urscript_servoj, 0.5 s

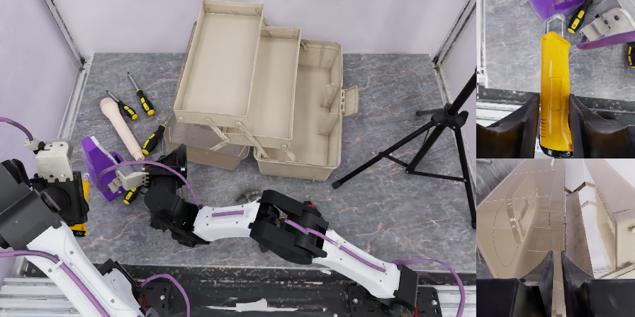R joints 73 148 105 47 68 -81, 324 192 141, 100 10 0, 2 -23 97, 10. L joints 46 43 62 -76 24 33, 138 370 228, 64 6 -76, 9 -100 0, 28. Camera -169 17 962, 50 3 -87, 2 -100 -3
servoj([1.2795, 2.5820, 1.8392, 0.8144, 1.1927, -1.4176]) # right
rq_move(227) # right
servoj([0.7985, 0.7546, 1.0888, -1.3337, 0.4262, 0.5816]) # left
rq_move(176) # left

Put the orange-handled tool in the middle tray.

servoj([1.2769, 2.6100, 1.7913, 0.7551, 1.0193, -1.4880]) # right
rq_move(255) # right
rq_move(255) # left
